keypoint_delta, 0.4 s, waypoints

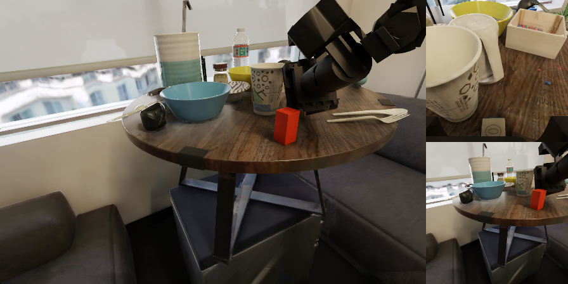R 188 177 455, -3 47 88, 100 -4 5, 45. Camera 189, -3 47 88, 100 6 0

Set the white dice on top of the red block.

R495493508499499499490504500
